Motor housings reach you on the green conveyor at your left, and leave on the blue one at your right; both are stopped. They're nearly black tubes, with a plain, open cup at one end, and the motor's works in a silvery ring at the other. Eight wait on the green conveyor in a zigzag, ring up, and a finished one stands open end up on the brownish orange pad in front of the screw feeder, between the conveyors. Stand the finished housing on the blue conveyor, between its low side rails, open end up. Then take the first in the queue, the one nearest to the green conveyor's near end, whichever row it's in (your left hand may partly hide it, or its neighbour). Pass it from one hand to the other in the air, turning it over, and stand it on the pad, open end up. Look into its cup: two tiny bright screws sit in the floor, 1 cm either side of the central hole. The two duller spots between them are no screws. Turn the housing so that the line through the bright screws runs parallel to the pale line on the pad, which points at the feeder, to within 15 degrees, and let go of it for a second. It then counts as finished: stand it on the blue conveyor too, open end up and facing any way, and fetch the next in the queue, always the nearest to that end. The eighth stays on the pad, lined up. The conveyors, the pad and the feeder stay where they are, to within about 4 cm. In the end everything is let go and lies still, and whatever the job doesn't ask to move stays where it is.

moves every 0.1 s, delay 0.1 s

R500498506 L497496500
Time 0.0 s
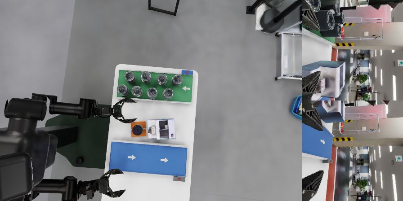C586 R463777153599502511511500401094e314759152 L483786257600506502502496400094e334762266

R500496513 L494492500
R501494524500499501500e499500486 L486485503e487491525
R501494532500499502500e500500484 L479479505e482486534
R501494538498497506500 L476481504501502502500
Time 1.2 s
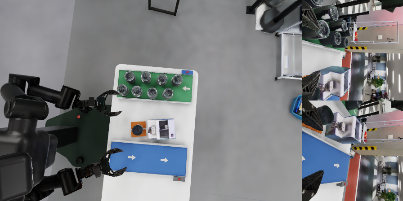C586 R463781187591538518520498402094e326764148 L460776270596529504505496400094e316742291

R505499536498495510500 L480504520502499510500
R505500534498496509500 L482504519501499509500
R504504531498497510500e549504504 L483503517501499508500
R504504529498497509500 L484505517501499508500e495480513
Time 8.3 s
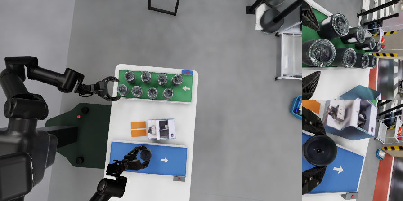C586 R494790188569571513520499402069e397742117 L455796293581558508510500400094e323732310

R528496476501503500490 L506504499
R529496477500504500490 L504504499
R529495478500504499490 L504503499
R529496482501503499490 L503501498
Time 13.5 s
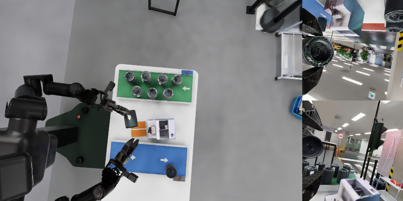C586 R480751224558505582516597483094e373760124 L475755246589506455515402516069e332754291

R496494508 L502497493498500500490
R496494508502500499500e502499498 L503496493e504500505
R496495507e502498496 L503495493498500499490e504499507
R495496506 L502496492
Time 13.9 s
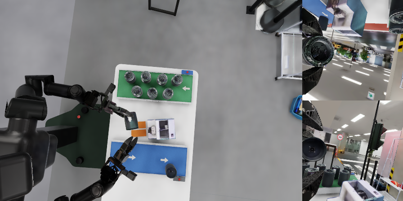C586 R478751226558504581516597484094e372760124 L475755244589505456515403518069e333754291

R497495505 L501497495
R499497502 L501497498
R500497501 L501497499
R500497501 L500497499
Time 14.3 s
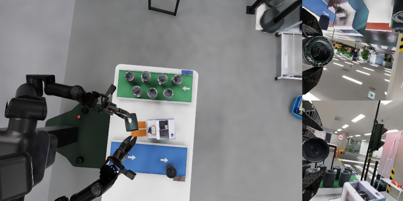C586 R477750227558504582516597484094e372760124 L476755242589505455515403519069e334754292

R500497501 L500497500
R500497501 L500498500
R500497501
R500498501
hold
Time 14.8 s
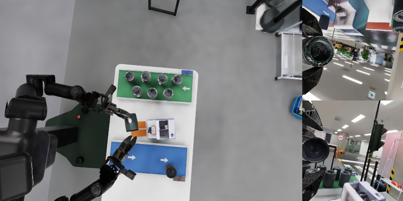C586 R477750228558503582516597485094e372760124 L476754242589504455514403519069e334754291

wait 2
R500501503500500501500 L501499500
R499501506 L501499499500499499490
R497502512500500505500 L501498496500499496490
R496504516499501508500 L500498494501499494490
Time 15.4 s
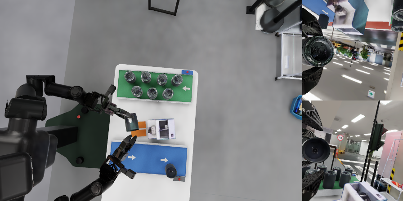C586 R477750229558505581514598484094e373760125 L476753242590503456512403519069e334754291

R495502518500501506500 L501500493501499494490e502499503
R495501516500500505500e505499504 L501500493501500494490e503499505
R497502512500500503460e507497498 L500502494502501496490
R498501509500499500460 L500502496501500498490
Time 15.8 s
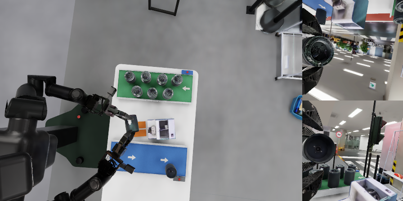C586 R476751235559510580505599484092e373761129 L476752240590495457503402518069e334755291

R498502505500499500460 L500501497
R500502501499500500460 L500501498
R500501501499500500460
R500501501500500500460
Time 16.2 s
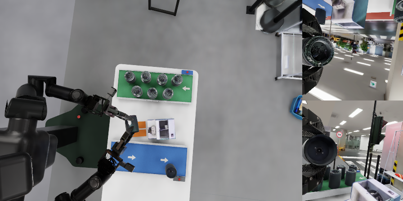C586 R476751237558510581505599484069e375761129 L476752240590494458502402518069e334755290

R500501500500500500460 L500501499500500500525
L499501500500500500525
R501501494 L497502505500501500523e498494510
R502501488e503494485 L495503510500500500512e496491513
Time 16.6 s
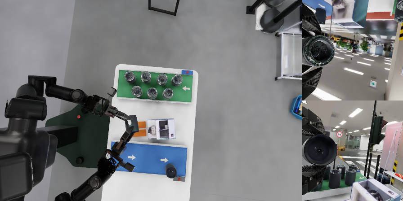C586 R476752237558510581505599484069e375760128 L476752240590493457501402518086e334754291

R504510484495499497490e507491479 L491508520502500501500
R504518486490497495490 L488510526503500501500
R503522490486496494490 L489512530508499502500
R503520493484495492490 L490513529512499503500
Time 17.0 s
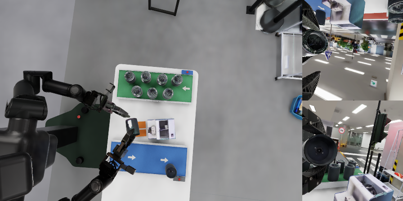C586 R476757232556516581509596475069e377757122 L473754247590494457501401516094e331750297

R502518496484494492490 L491511526516500503500
R503518496484495492490 L492510524518501503500
R503518497483495492490 L492509523518501503500
R502518498483494492490 L493509523518500503500
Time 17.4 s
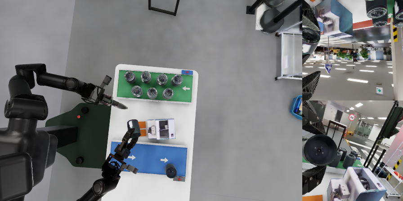C586 R477766231553529580522586454069e383753119 L470758257590507457505400494094e328742303

R503517497484494492490 L493510522517500503500
R502518497484495492490 L493509522517501502500
R502518498483495492490 L493510522518501503500
R501518499483494493490 L494510522518500503500
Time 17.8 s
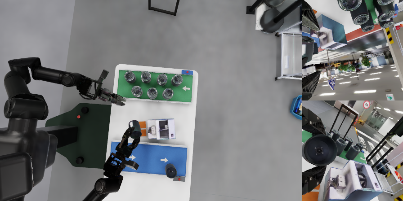C586 R477774230550542575535570437069e389749118 L467762265589520459508405470094e326736308

R502516499484494492490 L494509521518500503500
R502516500484495492490 L493510522517501503500
R501518500484495492490 L494509522517501503500
R501517501484494492490 L494510523518500503500e497490505
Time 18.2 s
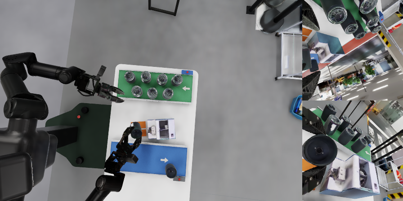C586 R478782229550555567546548426069e395745119 L465766274588533465511416447094e325730312

R501517500483494493490 L494509521518501502500e497491504
R501516500484494493490 L495509521517500503500
R501516501484494492490e511495513 L495510522517500503500
R501518500483495492490e510496514 L495509520517501503500
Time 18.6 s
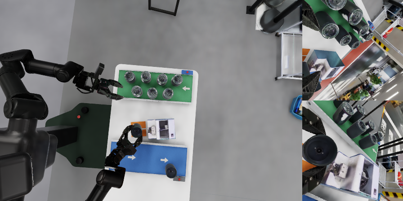C586 R478790228551565556556524421069e400742122 L463770283587543475513432428094e324726314

R500517502486495494490 L494510521517501503500
R501517501488495494490 L494509521517501503500
R501516500491497496490 L494510521517500503500
R500516500495498498490 L495510520517501503500
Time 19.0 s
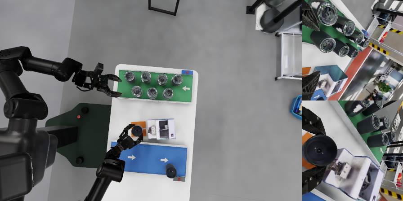C586 R478797228554570547563504422069e403741127 L461774291585551486514452413094e324722316

R501514500 L495510519517501503500
R500514500 L495509521517500503500
R499513501 L495509518515501503500
R499513501 L495509517515501502500
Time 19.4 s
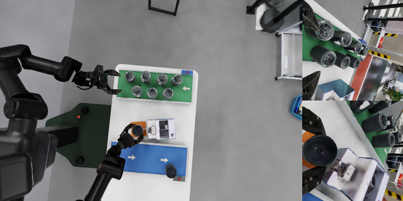C586 R478803228554571545564500423069e403741128 L459778300583556498515475404094e324719318

R500510500 L496508516513500502500
R499508501 L495509513510500502500
R500504501500500500526 L496508512508501502500
R500502501500500500526 L496508512506500502500
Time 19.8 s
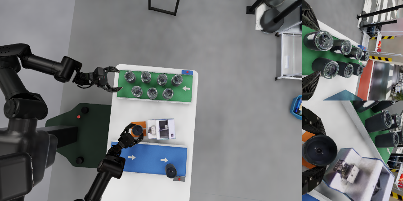C586 R478807228554571545564500423070e403742129 L458781306582556508515492401094e325718319

R500501501500500500523 L498505508504500501500
R500501500500500500512 L498505507503500501500
L498505508
L498504507
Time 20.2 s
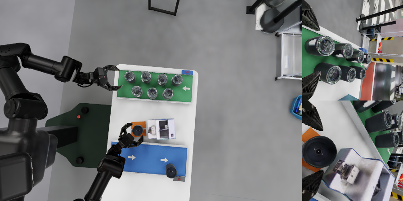C586 R478807228554571545564500423094e403742129 L458783309582557511515497401094e325717319

Re504495498 L498503507502500501500
Re504495498 L498503508
R502500497 L498503508
R501500498 L498503507
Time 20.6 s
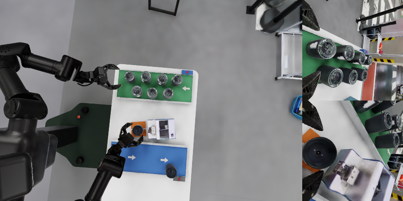C586 R478807229554571545564500423094e403741129 L457784311581557511514499401094e325717319

L499502507
L499501506
L499500505
L499500503
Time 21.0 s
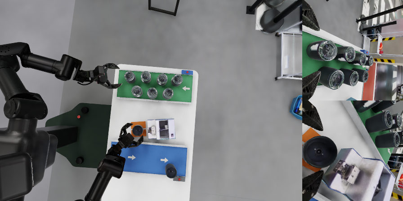C586 R478808228554571545564500423094e404741129 L457785312581558511514499401094e325716319

L499500503
L499500503
L499500503
hold
hold
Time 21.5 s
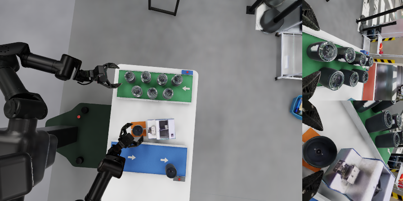C586 R478807228554571545564500423094e404741129 L457785313581558511514499401094e325716319

hold
hold
R500501500500500500460 L501501500
R500501500500500500460 L502502500
R500501500500500500460 L505504499
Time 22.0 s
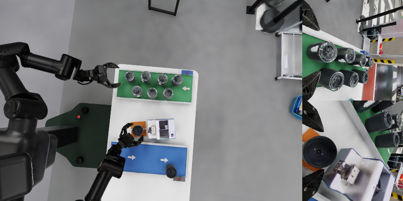C586 R478807228554571545564500423083e404741129 L456785313581558512515499401094e325716320

R500501500500500500460 L508505499
R501494499500500500460 L510507499
R502487498500500500460 L511509499
R506474493500502500460 L511509499
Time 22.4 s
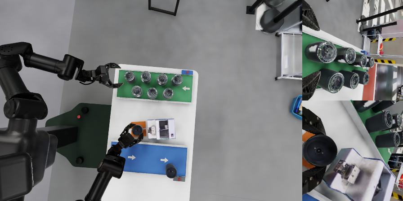C586 R478807228554571545564500423069e404741128 L459788313581558512515499401094e328718320

R509465489501504499490 L510508499
R510467489501504499490 L508506500
R508473482500508499490 L509507500
R508475475500513499490 L511509500
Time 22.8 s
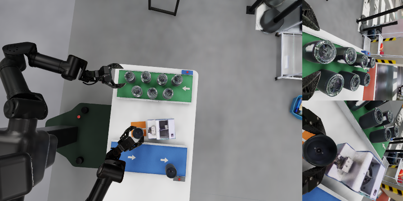C586 R480796223557572541559500419069e405738125 L462791314581558512515499401094e332720322

R505483483501509500490 L508506499
R502490480501509500490 L508506499
R503492470500513499490 L510507500
R505496465500515500490 L510508500
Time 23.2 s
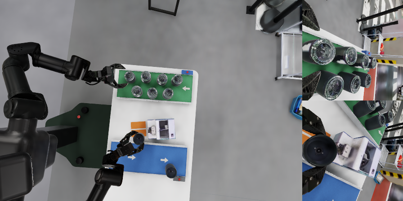C586 R482790213563571531545499411069e402739122 L465794314581558512515499401094e335722322

R506498467501515500490 L509507500
R513498468501515500490 L507506500
R517499470501515500490 L507505500
R525499473500516500490 L506504499
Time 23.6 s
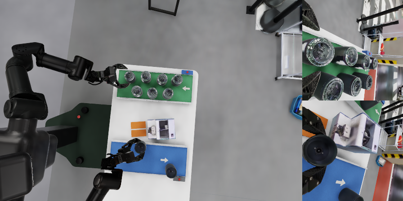C586 R486790200568571517525500403069e398742119 L468797314581558512515499401094e338724323

R528500477500516500490 L505504499
R531498485501515500490 L504503499
R534497486501515499490 L504502499
R536497489500516499490 L503500499
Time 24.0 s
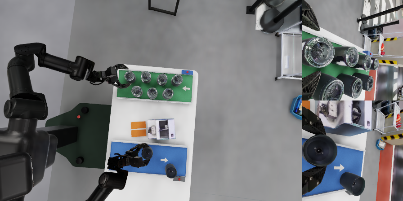C586 R497790190570572502503500400069e400743124 L469798315581558512515499401094e340725323

R535499490500516500490 L502499499
R535501493501514500490 L502499498
R535504491500514499490 L502499499
R533509493500510499490 L502499499
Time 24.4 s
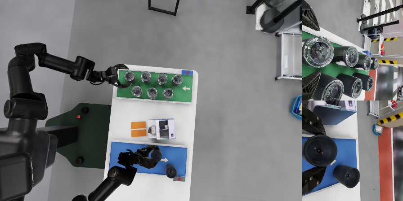C586 R511792185569571486481500402069e406740135 L470798315581558512515499401094e340725323

R530512496500506500490
R523513495500503500490
R517511499
R510509499e508489508 L500501500501500500460
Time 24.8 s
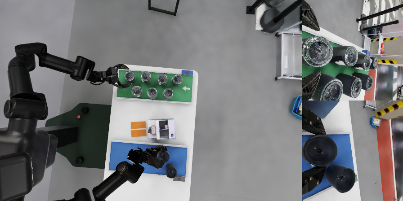C586 R521797183568571482474500404069e411736144 L470798314581557512515499401094e340725323

R507504501e507489504 L500502500501500500460
R505500499499500499526 L501501500500500500460
R502500499499500500526 L501500500500500500460
R497496502500500500524 L497493501500500500460
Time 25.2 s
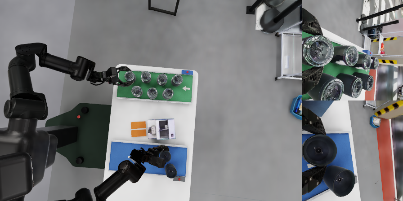C586 R524799182568571481473500404076e412734145 L470799314581558512515500401069e340725323

R494491504500500500513 L494487501500500500460
R487483507501499500500 L489470499500500499460
R482476510503499500500e498501478 L483458497
R481474514509497499500e494503470 L486455491492499498490
